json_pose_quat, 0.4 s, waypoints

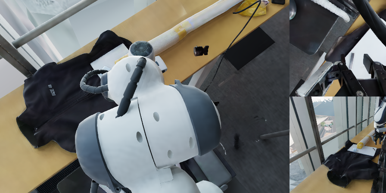R 416 -193 118, -7 2 -100, 79 61 -5, 40. Camera 142 6 1091, 25 -18 -95, -58 -81 0
{"arm": {"position": [0.416, -0.193, 0.118], "rotation": [0.036, -0.441, -0.897, 0.008], "gripper": 0.040}}

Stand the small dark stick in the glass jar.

{"arm": {"position": [0.439, -0.216, 0.094], "rotation": [0.005, -0.491, -0.871, -0.001]}}
